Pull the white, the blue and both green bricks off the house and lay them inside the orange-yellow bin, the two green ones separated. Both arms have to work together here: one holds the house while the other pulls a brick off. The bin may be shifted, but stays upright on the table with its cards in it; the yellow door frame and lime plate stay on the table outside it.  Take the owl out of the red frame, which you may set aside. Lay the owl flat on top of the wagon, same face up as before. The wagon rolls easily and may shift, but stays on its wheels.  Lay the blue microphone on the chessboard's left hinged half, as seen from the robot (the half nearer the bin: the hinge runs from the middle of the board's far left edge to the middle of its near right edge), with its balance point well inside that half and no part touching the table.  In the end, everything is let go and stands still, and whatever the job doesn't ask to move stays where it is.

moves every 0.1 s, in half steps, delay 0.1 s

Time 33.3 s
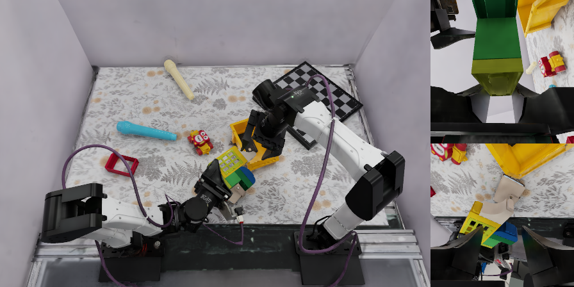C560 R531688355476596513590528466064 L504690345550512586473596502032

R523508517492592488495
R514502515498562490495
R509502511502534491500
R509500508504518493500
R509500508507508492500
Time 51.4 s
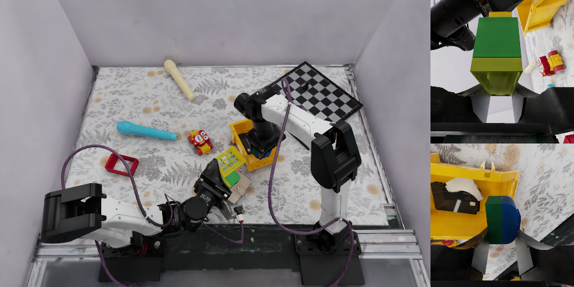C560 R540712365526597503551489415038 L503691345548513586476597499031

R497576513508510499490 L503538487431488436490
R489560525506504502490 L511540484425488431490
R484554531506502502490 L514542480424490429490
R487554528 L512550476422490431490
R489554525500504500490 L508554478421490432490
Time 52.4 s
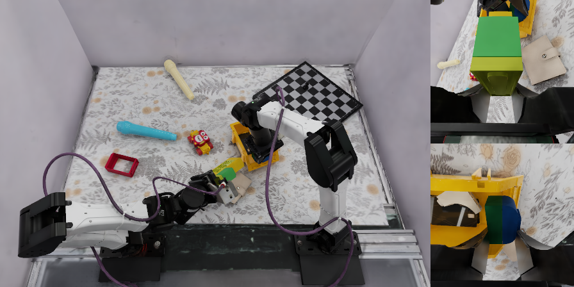C560 R540720366529596504545490411043 L502702342557536574549558434031

R494538513 L510508498485500490490
R499492507 L508504497493502496490
R506454502 L507502498
R497410503502500504500 L506500500
R489370501501498508500 L506500500
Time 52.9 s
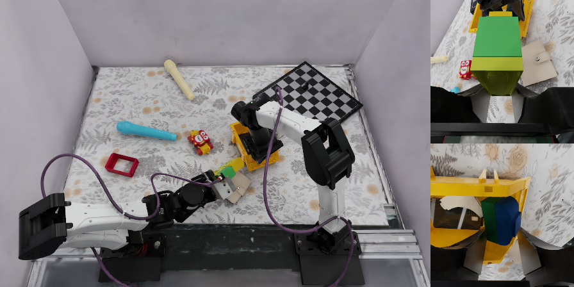C560 R540720368528596504545490411048 L503704341559538572553549431031

R464362490511490528500 L504498501
R449376470519484545500 L504498501
R447388433521480558504 L503498503
R440394420524476568500 L503496503
R424404404520472569507 L503494503
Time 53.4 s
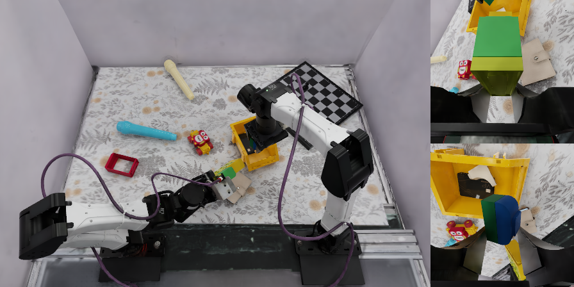C560 R536698365511598515547508412050 L503705341559539571552549430031

R415414393515470568500 L503494503
R408426389512466566506 L502496501
R406432388511464564500
R410442405510468562506
R413450420512470557500
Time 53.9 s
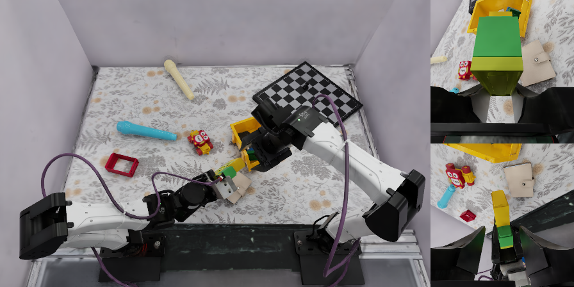C560 R527684344473594523554534423058 L503704341559539571552548430032

R425488452507480538505
R434520475502488520500
R447524494499492510500
R460516500499494510500
R467504501501496511500
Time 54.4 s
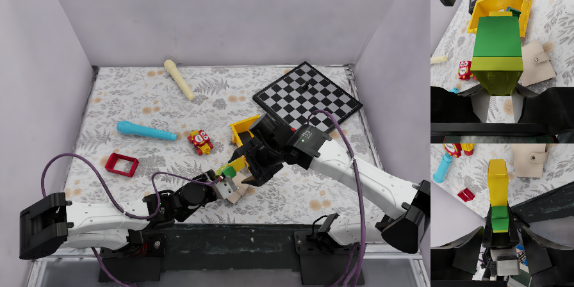C560 R520685337460589522555543428063 L503704341559539571552548430031

R473498498501496511500
R474496496499494510500
R475496495501494508500
R478498495501494508500
R484500494500496506500
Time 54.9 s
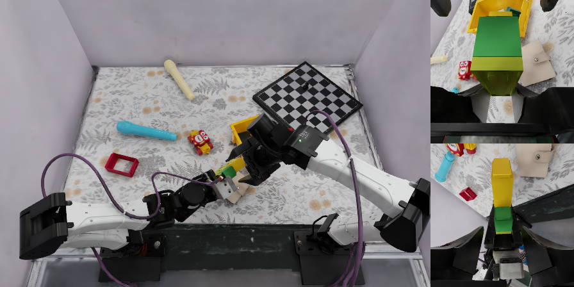C560 R518685337458588523554545429063 L503704341559539571552548430031

R491502498
R496502499
hold
hold
hold
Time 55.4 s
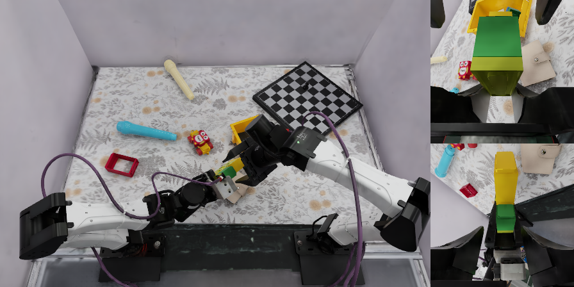C560 R516685337455586522554546430063 L503704341559539571552548430031

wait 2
R490512502502502501500
R476522506505502504500
R472530505503502505500
R469530505505502507500
R481518507505502504500
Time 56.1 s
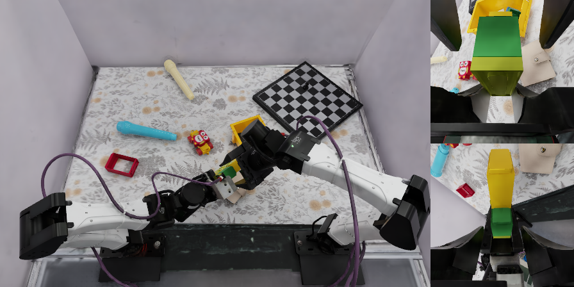C560 R513689336455587521554545430063 L503704341559539571552548430031

R488510505
R495500509
R498500509
R499498510
R499496510
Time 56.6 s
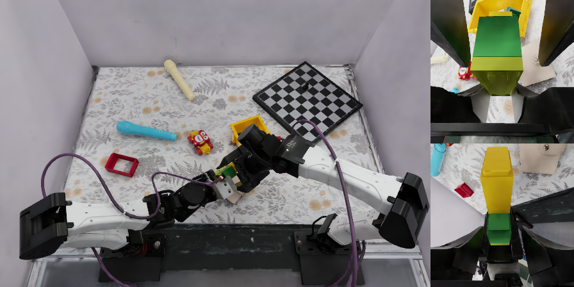C560 R511692335453586521554546430063 L503704341559539571552548430031

R501496508
R501498508
R502498507503502500460
R502498504503502500460
R500498503500500500460
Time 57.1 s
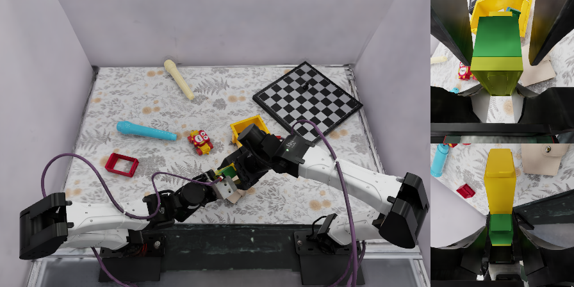C560 R511692336453586522553547430042 L503704341559539571552548430031

R502498501500500500469
R502498501500500500469
R502498501500500500469
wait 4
R521492510502498501490
R541484520503496503490
R556472524503496503490
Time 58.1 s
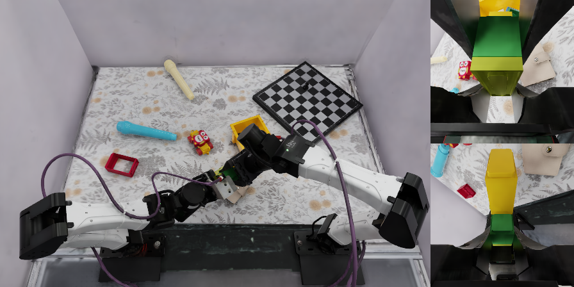C560 R511692336453585522553548430031 L504704341559539571552548430032

R569462530
R585474533499502489490 L494512498
R593482533493504478490 L490518497495498506490
R590484551486510470490 L500534494481514494490
R591490572483516464490 L509550489465528483490
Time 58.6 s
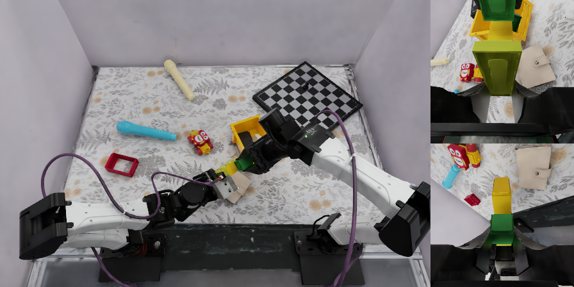C560 R525687345458587525551545427031 L504703342560537571553548430032

R570514602480526465490 L501548514456540462490
R554536618482530466490 L504530530454550443490
R536560615477528465490 L484516549470548430490
R527572613474526462490 L474508554487546426490
R522572603470524464490 L482530530498534443490
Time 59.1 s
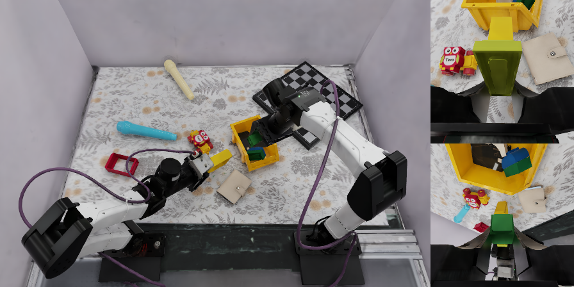C560 R534692367480596519544526414031 L493716355569542559558517420031

R520568593467524464490 L496536517508524460490
R505560568471516472490 L519524493512522476490
R491554545479508479490 L517524486506516487490
R495534509485504487490 L510514479501512496490
R502512494489502491490 L507510480498510499490
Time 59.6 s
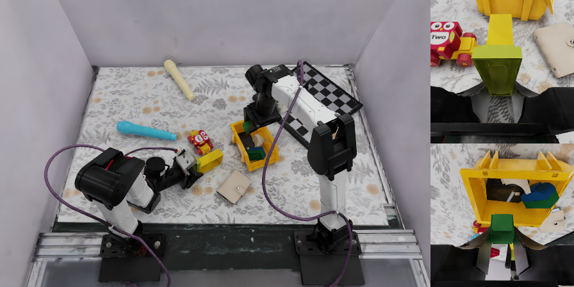C560 R533706387497600507539507408031 L489728359578533554556502417032

R506494487494502495490 L505508478497510500490
R506490490495502496490 L504508480497510500490
R503494490495502496490 L504508480496510499533
R505494491495502496490 L505510478496510499533
R504496493 L503508481497508500532
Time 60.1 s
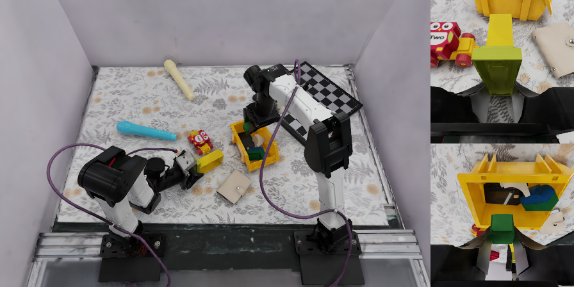C560 R533707386499600505538505408031 L489729359579532553555502417046

R501500493 L502506489
R500504494 L503500497
R498504499
R497504500
R497502500
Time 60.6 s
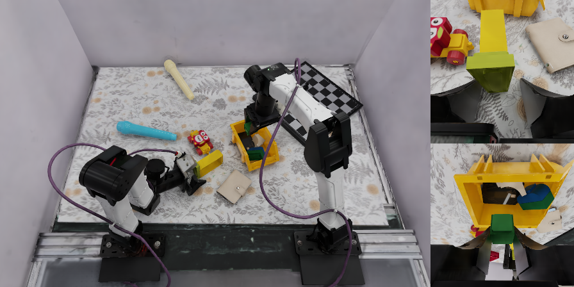C560 R534706385500600503537503407031 L489730357580533550553500415064

hold
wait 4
R489530504503496500490 L485502484484502513500
R478560507504492498490 L469506468468502525500
R475586508504492498490 L452474454460502531505
R475600508504494498490 L443454443456502536505
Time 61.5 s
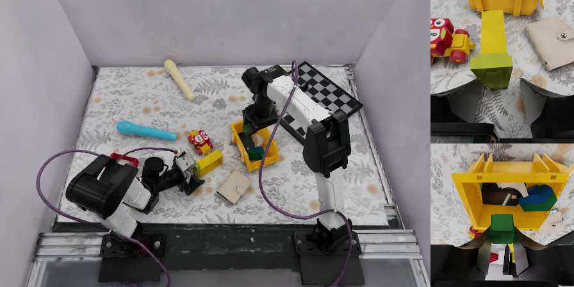C560 R532710385501600503539503408031 L488726356579536550553502415064

R485594508 L434442438447498534506
R493582508503500503490 L427422435446494533500
R502552513503504503490 L414424453433476519500
R510532513 L403434469425458507500
R510516513 L390472484412438498500
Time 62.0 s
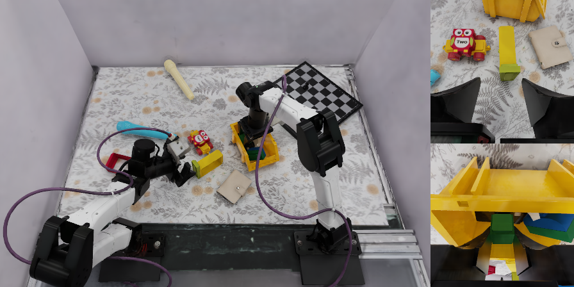C560 R530724385502600503541502409031 L479710358571549550558499419070

R512512508 L390514490404428489500
R510510503498504499514 L406540496402422485500
R510510501498504499511 L416536509408416484500
R511510502498504499510 L430518532417412487500
R513510500 L436510548421408488500
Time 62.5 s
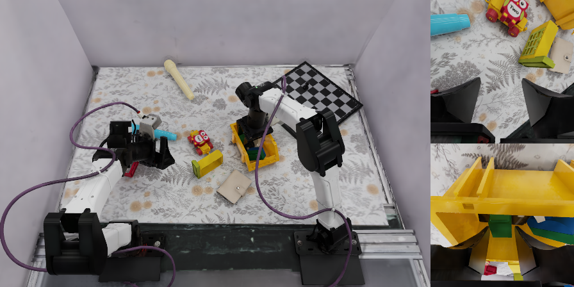C560 R529724386501600505541504409042 L458710363551570549585465461070

R520468498 L441510550421406490500
R527424497 L443510548420404492500
R528394495494504498500 L443510546423402495500
R525368492494502498500 L442508543423400495500
R507380495498498499500 L441510539425400499500
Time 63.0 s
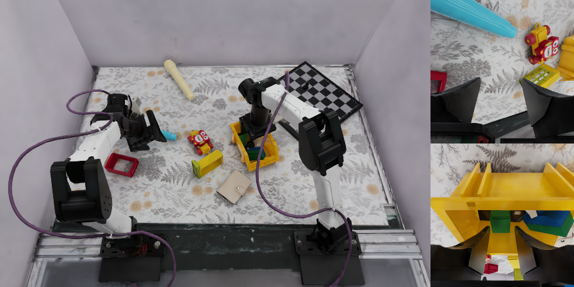C560 R532719387502600503539502408042 L448713377533587537587457525070

R498408490500496500500 L439508534425398499500
R497444485 L437508530425398502500
R502472486 L435508523426396503500
R503484487 L435508521429400505500
R499486492 L439506516434406507500
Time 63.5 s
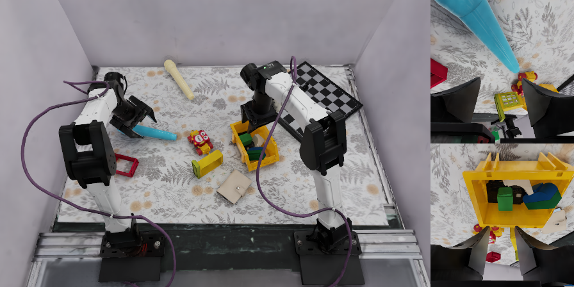C560 R532706388502600504538503408042 L437716392520596518556474579070

R498486496 L454508511448428505500
R498486496 L468510507461450503500
R497488497 L485506484469470502500
R498492496 L490498475477482502500
R497494497 L492492467482488503500
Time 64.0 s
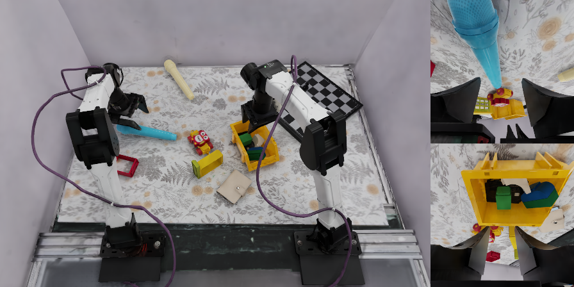C560 R532705387502600503538502408042 L431719401515599506526490596070

R497496497 L492490467483490504500
L492490469485492503500
L492490469486492504500
L494490474487494502500
L494490479490496502500
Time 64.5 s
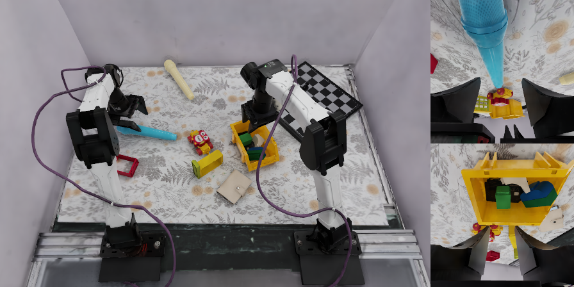C560 R532704387502600503538502408042 L430719399515599503523494597070

L497490485493498502500
L499492492
L501496496
hold
L502498504
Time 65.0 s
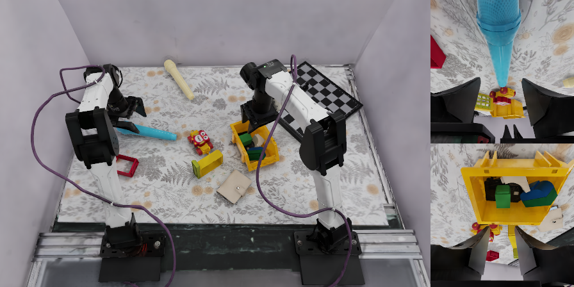C560 R532704387502600503539502408042 L430718396514599498521499598070

L502498504
L502498504
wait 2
L508534507503500503500
L514568512
L513590506502498504500
L510596506
L505574507502498504500
L499552507500498503500
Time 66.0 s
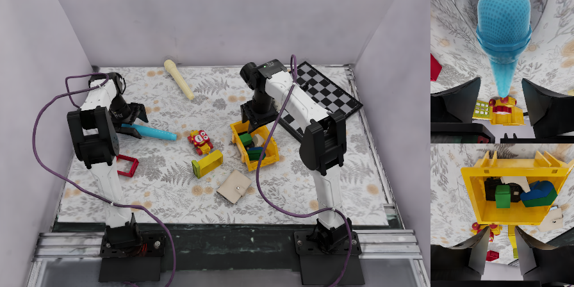C560 R532704387502600503539502408042 L430727395513599498519500598070

L498536506
L500532500
L501530498
L501530496
L501530496
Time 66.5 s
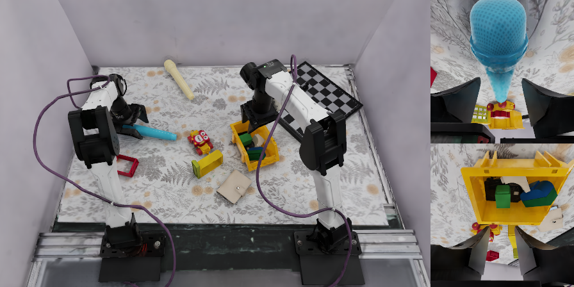C560 R532704387502600503539502408042 L429729396512599500519498598070

L502526494
L502518494496500499460
L503508497498500499460
L503502500500500500460
L503498500500500500462
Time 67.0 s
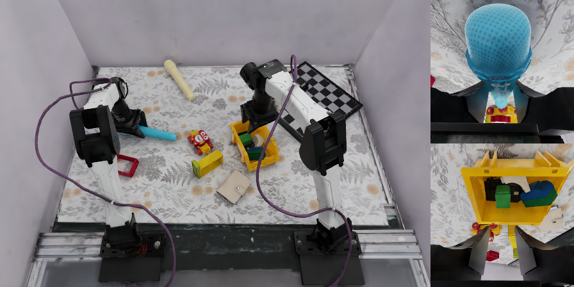C560 R532704387502600503539502408042 L429733396512599497518500598038

L501498498500500500462
L501498498500500500462
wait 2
R477496496508480507500
R454494492515460513500
R430490490526434519500 L510460495500502500490
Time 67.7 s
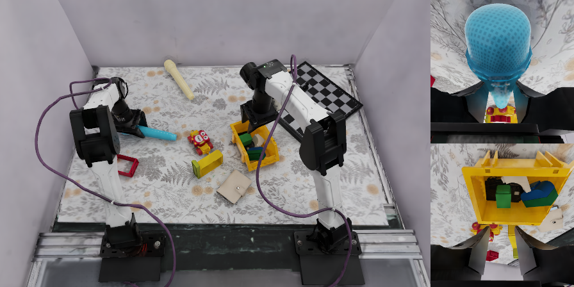C560 R531705387501600504542503409042 L429733396512599497518500598038

R413482491534416524500 L518420492501506498490
R403474496542406525505 L530396481498508499490
R401472499546402526505 L540376466494508498490
R401472499550400525506 L558372460510508498490
R399472498553400524500 L574380453524508497490
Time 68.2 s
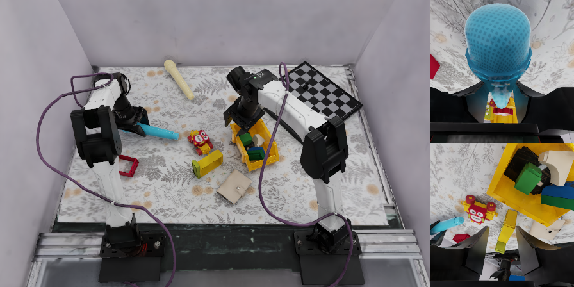C560 R516703385485597519577524441046 L433726394512599494521503598038

R399468498559400524500 L592400436524508497490
R399464501561400524500 L603420435521508497490
R399460501567402523505 L586452458511508496490
R399458501571402524505 L566480472503506497490
R399470501571404521506 L533490492
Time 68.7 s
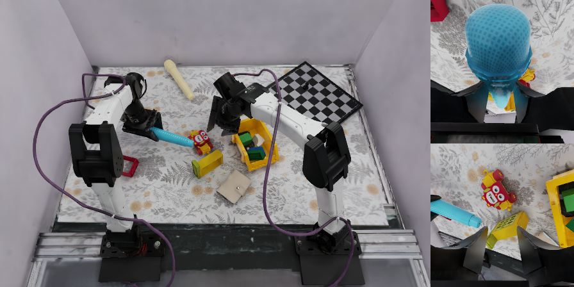C560 R500701382461587531591541502050 L450712380511599499529497596038

R398480499571406519500 L514490496
R394486501572406517500 L506486502
R393492498574408516500 L505486504
R388480502578410517500 L505484504
R383472505582412518500 L505484504
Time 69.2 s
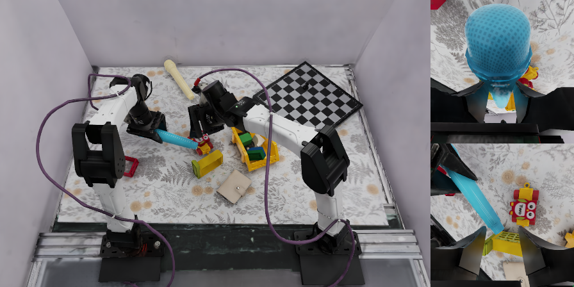C560 R483698380437570534571533562054 L452713379511599498529499596038

R387482503578418517507 L505484504
R392492500573422513507 L503486505
R420496505555444510506 L503486505
R444492510538462508500 L502486507
R463484513523478510500 L503488505
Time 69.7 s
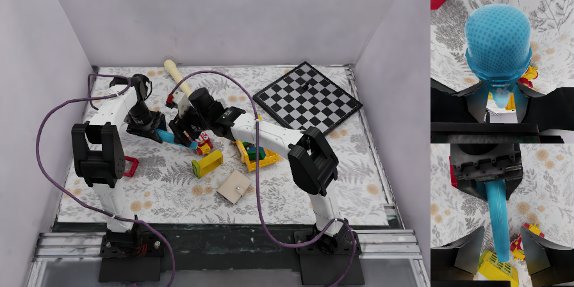C560 R468698378423557527537506593061 L452713379511599498529498596038

R470480514515486510500 L502490504
R474486512509490511500 L500494506
R477492509507490511500 L500496506
R478494507505492510500 L499498504
R481496507503494508500
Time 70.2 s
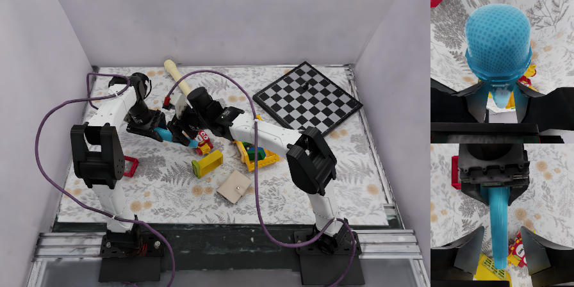C560 R466696378420554526531500595061 L453711380512599500529496596038

R486496507503496505500
R493494505
R497494503
hold
R503500503
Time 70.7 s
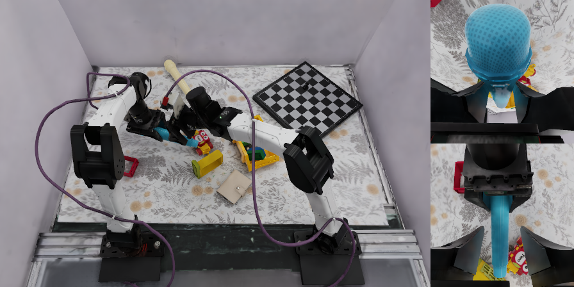C560 R463695379418551524528499596061 L453711380512599500529496596038

R504502501
R504504501
R503502500
R503504500
R503502500
R503502500
R503502500
R503504500
R503504500
R503502500
R503502500
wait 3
R504532498500502497500
R504560498501502496500
R504576498
R504580498502500494500
R496554499
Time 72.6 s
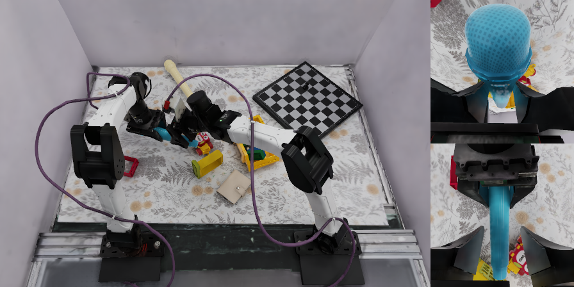C560 R465701378419553525529500596061 L453711380512599500529496596038

R488528495504496501500
R488510495505496504500
R490506494505498504500
R491510492
R492512491
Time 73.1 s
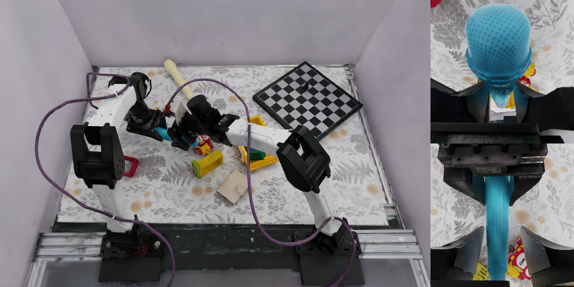C560 R464705379419553525529499596061 L453711380512599500529496596038

R493514489
R495514490
R495512490501498498460
R495508493500498500460
R497504497500498500460
